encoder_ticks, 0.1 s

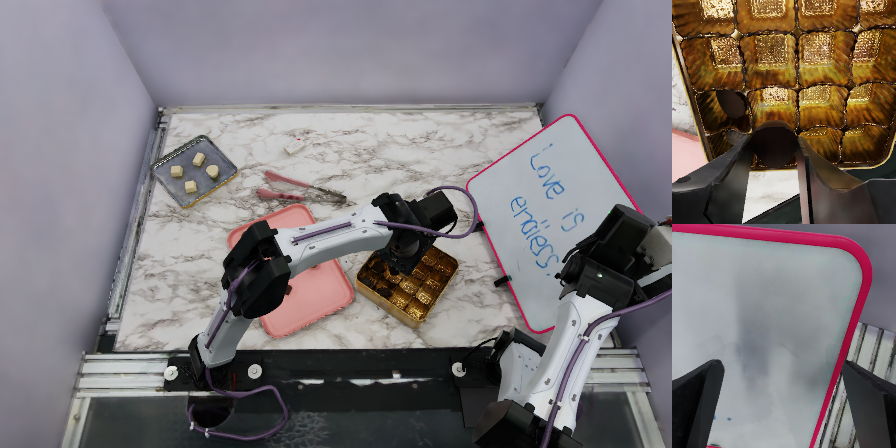R joints -35 40 47 -42 31 21, 138 -490 219, 28 -82 -50, -95 -32 0, 88. L joints -65 120 105 -57 -8 -24, 206 -94 103, 25 -22 -94, -63 -77 1, 32. Camera -176 45 953, 50 0 -87, -1 -100 0
1653,2504,2578,1574,2404,2283,88,1312,3408,3246,1396,1961,1779,32

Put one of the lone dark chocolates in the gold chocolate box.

1653,2504,2578,1574,2404,2283,88,1310,3427,3254,1396,1943,1757,21
